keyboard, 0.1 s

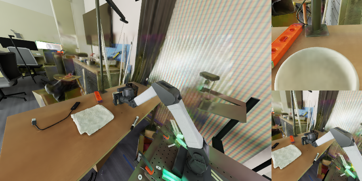R -126 417 603, -71 26 65, 67 0 74, 74. Camera 438, 5 43 90, 99 -12 0

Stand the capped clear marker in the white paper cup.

> x1
